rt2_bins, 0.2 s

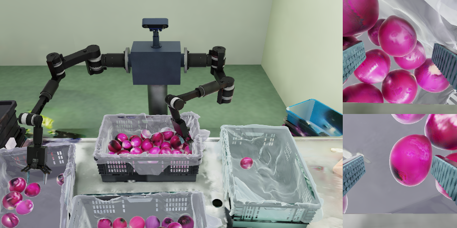R 710 -637 93, 41 -11 -90, -2 -99 11, 83. L 460 188 139, -1 29 -96, 84 52 15, 82. Base. Camera 1845 90 1321, -83 0 -56, 0 100 0

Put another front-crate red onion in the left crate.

0 119 130 155 128 129 128 1 127 131 115 128 128 128 0 128 128 128
